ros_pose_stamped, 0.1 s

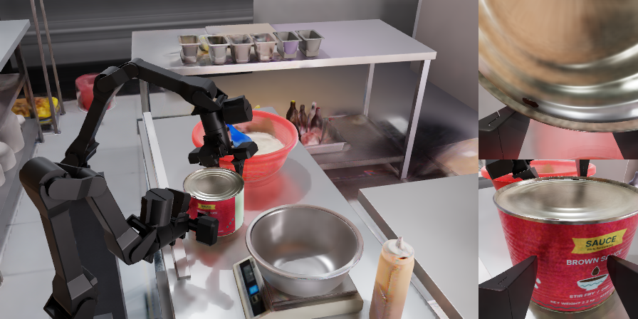R 291 -66 105, 65 72 -25, 74 -67 -1, 55. L 406 59 109, 20 -24 -95, -74 59 -31, 56. Camera 142 -1009 802, 23 84 -50, 96 -26 0
right_pose: {position: {x: 0.2906, y: -0.0659, z: 0.1053}, orientation: {x: -0.723, y: -0.317, z: -0.559, w: 0.251}}
right_gripper: {position: 0.0551}
left_pose: {position: {x: 0.4056, y: 0.0588, z: 0.1092}, orientation: {x: -0.423, y: 0.892, z: -0.154, w: 0.039}}
left_gripper: {position: 0.0558}

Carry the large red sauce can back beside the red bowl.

right_pose: {position: {x: 0.2935, y: -0.0619, z: 0.1163}, orientation: {x: -0.711, y: -0.318, z: -0.573, w: 0.254}}
right_gripper: {position: 0.0544}
left_pose: {position: {x: 0.3965, y: 0.0491, z: 0.1134}, orientation: {x: -0.412, y: 0.896, z: -0.165, w: 0.029}}
left_gripper: {position: 0.0546}
